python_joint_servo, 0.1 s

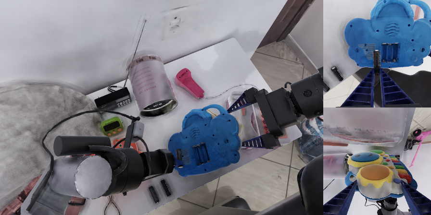R joints -76 -100 58 -143 -120 34 66, 264 -48 162, 15 69 -71, -98 21 0, 88. L joints 97 117 104 -126 145 56 75, 247 125 132, -8 -70 -71, -14 -70 70, 13. Camera 186 199 746, 33 -15 -93, -42 -91 0
right.servo_j([-1.335, -1.742, 1.020, -2.494, -2.102, 0.588, 1.156])
right.gripper.move(0.088)
left.servo_j([1.686, 2.047, 1.820, -2.191, 2.538, 0.970, 1.313])
left.gripper.move(0.013)

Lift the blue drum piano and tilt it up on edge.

right.gripper.move(0.047)
left.servo_j([1.690, 2.047, 1.824, -2.192, 2.538, 0.969, 1.313])
left.gripper.move(0.000)
